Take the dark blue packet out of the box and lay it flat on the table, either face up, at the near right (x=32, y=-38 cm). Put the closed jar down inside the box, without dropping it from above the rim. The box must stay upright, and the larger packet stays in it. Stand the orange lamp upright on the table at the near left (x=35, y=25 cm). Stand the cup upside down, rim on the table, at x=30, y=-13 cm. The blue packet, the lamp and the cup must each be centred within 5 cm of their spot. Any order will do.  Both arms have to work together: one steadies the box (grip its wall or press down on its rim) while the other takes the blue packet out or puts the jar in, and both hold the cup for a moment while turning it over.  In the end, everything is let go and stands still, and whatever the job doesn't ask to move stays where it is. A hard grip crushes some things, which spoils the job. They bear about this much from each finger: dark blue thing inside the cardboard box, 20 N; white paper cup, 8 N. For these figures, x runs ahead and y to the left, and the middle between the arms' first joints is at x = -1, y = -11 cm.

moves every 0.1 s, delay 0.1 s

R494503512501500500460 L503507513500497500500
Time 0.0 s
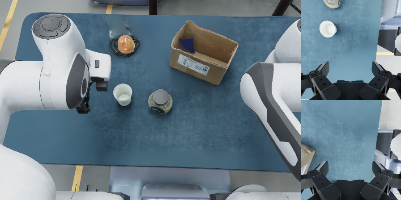C568 R578689323501600496503495400085e578600209 L452685325499600500500500400085e453601207

R488507523503499501460 L505513527500494500500
R486508527503499501460 L506516531500493500500
R480512533502499502460 L508521538498491500500
R477513537502499502468 L510524543498490499500
R475514541502499502477 L511526548498489499500
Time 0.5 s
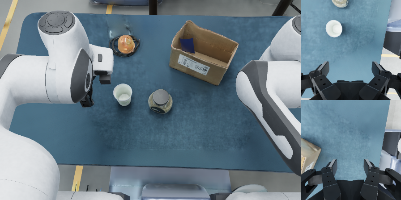C568 R575690330500600500504500400048e578599213 L453688332498600502506502400085e453598214

R479512533501500502487 L509521539498491499500
R479512534501501502500 L509522540497491499500
R478513536502501502500 L509522542498490499500
R476513540503500503500 L509523547499488499500
R479512532502500502500 L508520539498490499500
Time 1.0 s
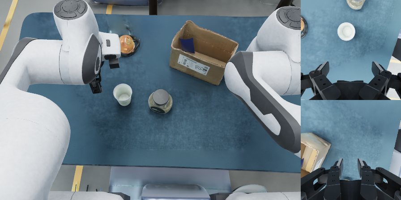C568 R569693342499600505506505400030e577595224 L456695346498600501516502401085e454594231

R478513534502500502500 L508522540498490499500
R477513536502501503500 L508523542498490499500
R475514541503501503500 L509525547499489499500
R479512533502501503500 L508521539499491499500
R478514534501501502500 L508523541499491499500
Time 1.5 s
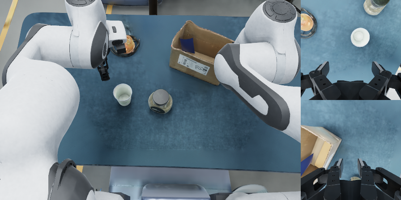C568 R563696353497600509508510401030e577593236 L458701359498600501527501404085e454593247

R477514536502500502500 L508524543499490499500
R475515541503500503500 L508525547499489499500
R479513534502500503500 L506521539499491499500
R478514535502501503500 L506523541499491500500
R478515537502501503500 L507524543499490500500
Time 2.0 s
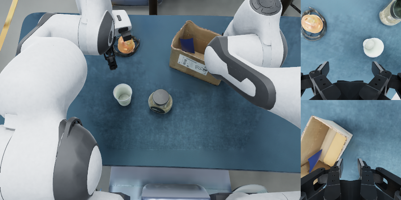C568 R557700364495599513509514401030e576593247 L461708371500600500537501407085e454595262

R475515541503501503500 L508526548499489500500
R478514534502501502500 L506522540499492501500
R478515535502500502500 L506524542499492501500
R477515537502500502500 L507525544500491501500
R476516542503500502500 L508527548500490501500
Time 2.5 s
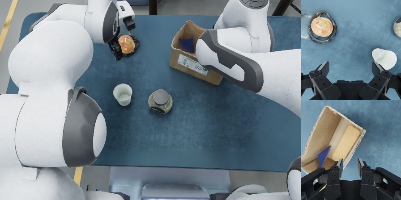C568 R551703375493598517510518402030e574594258 L463714384501600500546500411085e454600276

R480514535502501502500 L508523540500492501500
R480515536503500502500 L508525542499492501500
R480516538503500502500 L508525544499491501500
R478516542504500502500 L508527548499490501500
R481514534 L506523540499492502500
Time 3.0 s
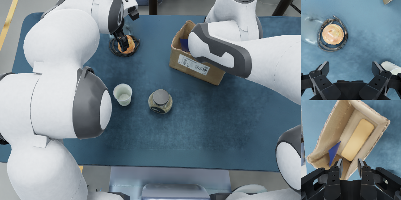C568 R545706386491597521511522403030e573597268 L466720397502600501555500417085e454607289

R481516535503500501500 L505525539499492502500
R482516533 L504525536498491502500
R483515533503500500500 L503524535498491502500
R484514530 L503522532498492502500
R486513526502500500500 L502519526497494503500
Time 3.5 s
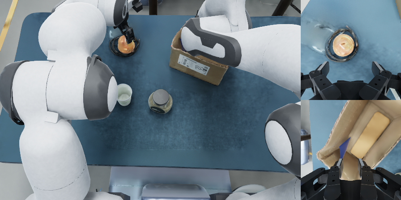C568 R539709396489596524511526404030e571600277 L468727410502600502563500423085e455616299

R489513521502500500500 L501519518497495503500
R491513518 L500518513497495503500
R493512514502501500500 L499517509498496502500
R493512513 L498516506498496502500
R493511512 L497515505498496502500
